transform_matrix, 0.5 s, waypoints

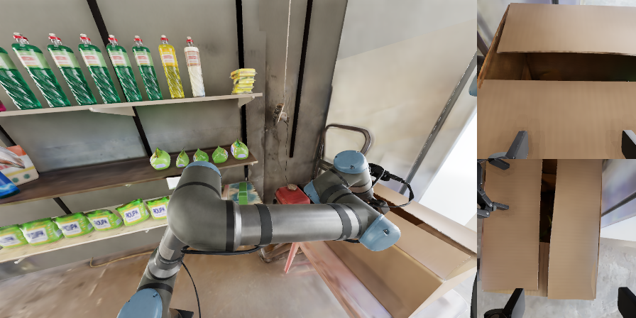R 265 -640 517, 22 1 -98, 45 -89 10, 87. L 376 -466 321, 28 -57 -77, -90 -44 0, 87. Camera -101 -26 761, 89 14 -43, 12 -99 -7
right matrix: 0.865 0.450 0.221 0.265 0.460 -0.888 0.005 -0.640 0.198 0.097 -0.975 0.517; gripper: 0.087
left matrix: 0.337 -0.900 0.276 0.376 -0.695 -0.436 -0.572 -0.466 0.635 0.001 -0.772 0.321; gripper: 0.087

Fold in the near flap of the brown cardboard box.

right matrix: 0.865 0.450 0.221 0.265 0.461 -0.887 0.003 -0.640 0.197 0.099 -0.975 0.517; gripper: 0.088
left matrix: 0.274 -0.900 0.338 0.320 -0.564 -0.435 -0.702 -0.351 0.779 0.002 -0.627 0.417; gripper: 0.088
